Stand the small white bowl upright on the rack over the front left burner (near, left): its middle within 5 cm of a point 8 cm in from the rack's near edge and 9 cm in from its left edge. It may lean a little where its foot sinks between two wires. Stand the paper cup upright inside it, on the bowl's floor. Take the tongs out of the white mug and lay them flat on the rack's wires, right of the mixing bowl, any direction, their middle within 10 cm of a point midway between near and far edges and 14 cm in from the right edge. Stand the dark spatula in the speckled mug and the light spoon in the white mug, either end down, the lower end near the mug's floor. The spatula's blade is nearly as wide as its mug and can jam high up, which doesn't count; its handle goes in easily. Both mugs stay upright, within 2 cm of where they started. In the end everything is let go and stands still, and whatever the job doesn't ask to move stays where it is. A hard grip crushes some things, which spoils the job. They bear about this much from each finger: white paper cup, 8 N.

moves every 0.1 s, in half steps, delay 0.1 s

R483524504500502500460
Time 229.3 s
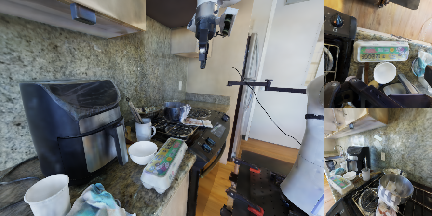C515 R540499386492597475466474410090e636435325

R465548506500504498460
R461554507500504498460
R451568504498506498464
R445574503498508498474
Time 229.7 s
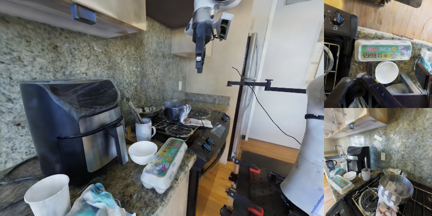C515 R537504387493597476465475410061e633435326

R441580505498508500484
R439584505498508500494
R439584505498510500500
R439584505498510500500
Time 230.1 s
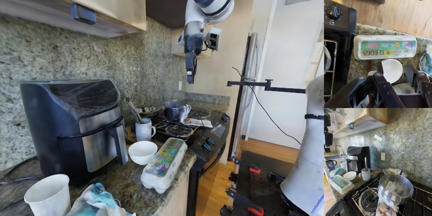C515 R529515388493597476463475411040e626433330

R441584505500510500500
R441584505500510500500
R443582503500510500500
R443582503500510500500
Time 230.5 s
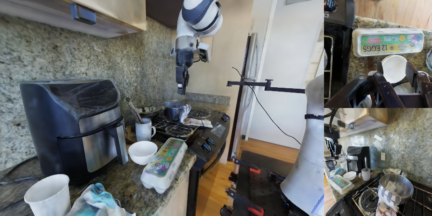C515 R519529390493597476459475412040e617433335

R443582503500510500500
R443580503500510500500
R443582503500510500500
R443584503500510502500
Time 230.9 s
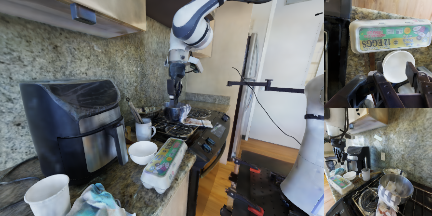C515 R512541390492597477456476413040e608434339

R445580503500510502500
R443580505500512502500
R443580505502512500500
R443576505502510500500
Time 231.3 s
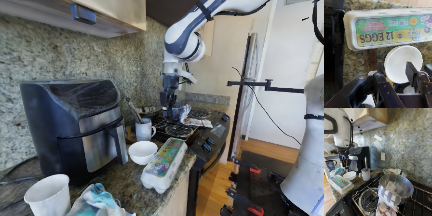C515 R506552391491597477453476415040e600436342

R443574505502510502500
R445570505500510502500
R451562506500510502500
R457552507500508502500
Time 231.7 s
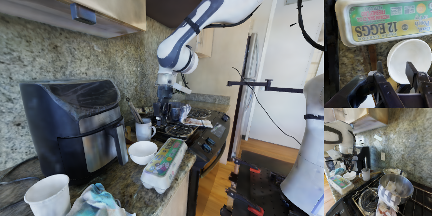C515 R498565391489597479450476417040e590439346

R465536506500506502500
R469526504
R473520503500506502500
R475518503
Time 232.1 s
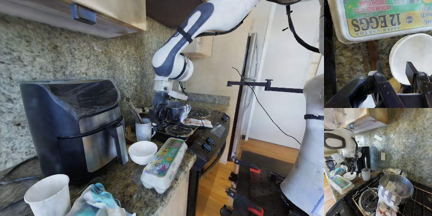C515 R495570391489597479449476417040e585442348

R478518501
R480518502
R480518500502504502500
R480518500
